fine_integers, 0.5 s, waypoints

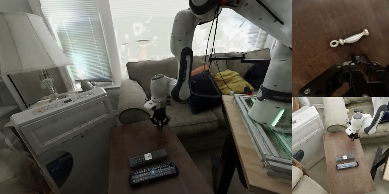R 485 3 14, -1 0 -100, -98 -19 1, 11. Camera 289 581 529, 40 -81 -42, -91 -40 -8
48500,343,1371,24193,-19963,-130,1123

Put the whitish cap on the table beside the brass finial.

48695,261,1338,24177,-20069,-52,0
